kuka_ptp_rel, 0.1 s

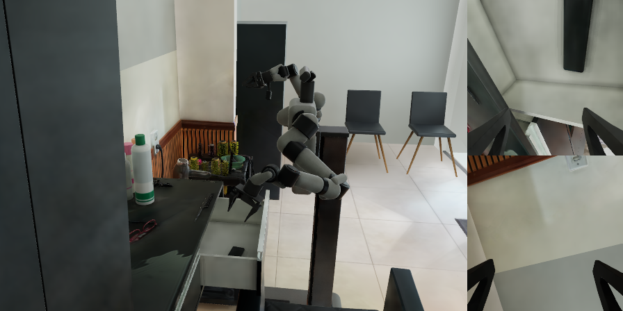R joints 35 67 127 -141 17 -50 -76, 278 -248 519, 93 1 -36, 10 96 28, 89. L joints 49 41 89 -122 -7 -48 -91, 219 513 202, 44 12 -89, -88 24 -41, 66. Camera 54 1790 891, 13 -93 -34, -99 -14 0

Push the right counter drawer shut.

L: PTP_REL {A1 0.61, A2 -1.65, A3 1.22, A4 0.00, A5 0.34, A6 -0.96, A7 0.66}
L: GRIP(26.4)
